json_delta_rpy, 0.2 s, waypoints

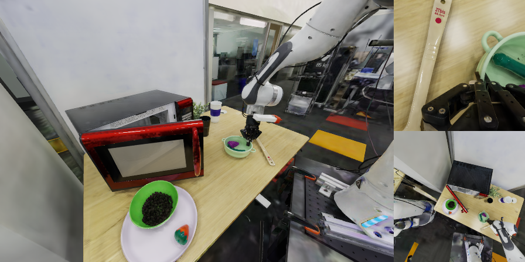R 418 -136 40, -13 36 -92, 67 72 19, 6. Camera 324 505 502, 50 -68 -54, -81 -58 -1

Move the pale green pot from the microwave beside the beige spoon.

{"arm": {"position": {"x": -2.5, "y": 1.6, "z": 0.9}, "rotation": {"roll": 0.0, "pitch": 0.2, "yaw": 0.1}, "grip": 0.00}}
